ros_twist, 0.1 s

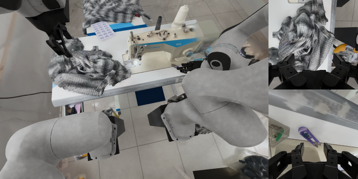R 298 -362 39, 56 35 -75, -42 90 11, 44. L 340 234 320, 3 0 -100, -100 -1 -3, 85. Camera -6 34 660, 31 -6 -95, -20 -98 0

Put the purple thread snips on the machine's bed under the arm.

right_twist: {linear: {x: 0.018, y: -0.014, z: -0.013}, angular: {x: -0.31, y: 0.13, z: 0.16}}
right_gripper: {position: 0.045}
left_twist: {linear: {x: 0.000, y: 0.000, z: 0.000}, angular: {x: 0.00, y: 0.00, z: 0.00}}
left_gripper: {position: 0.085}
